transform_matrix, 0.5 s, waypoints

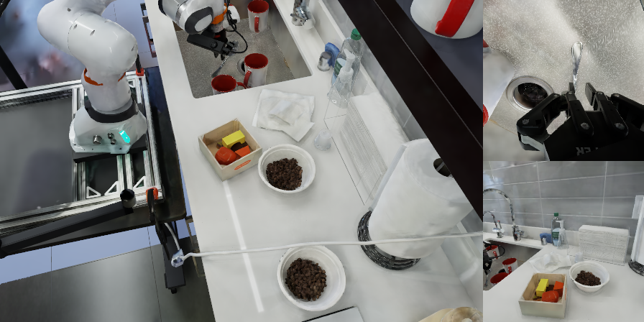R 364 379 -111, 9 12 -99, -76 65 1, 25. Camera 181 -791 942, 12 53 -84, 97 -22 0
matrix: -0.639 -0.764 0.092 0.364 -0.754 0.645 0.120 0.379 -0.151 0.008 -0.989 -0.111; gripper: 0.025

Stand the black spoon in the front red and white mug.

matrix: -0.635 -0.768 0.090 0.364 -0.760 0.641 0.105 0.379 -0.138 -0.001 -0.990 -0.123
